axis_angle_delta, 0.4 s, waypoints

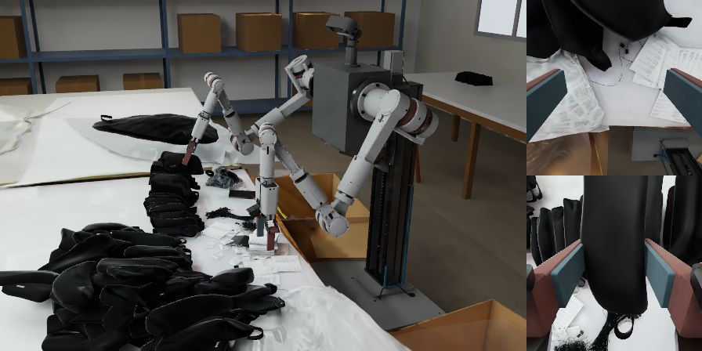R 560 -251 241, 40 -13 -91, -31 -95 0, 46. L 472 397 177, 2 -1 -100, -1 -100 1, 78. Camera 946 1676 884, -32 -88 -34, -94 34 0

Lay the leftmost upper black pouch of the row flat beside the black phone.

right position: -4.6 -2.4 -2.3; rotation: -0.11 -0.03 0.99 26.8; gripper: 3.2
left position: 0.0 0.0 0.0
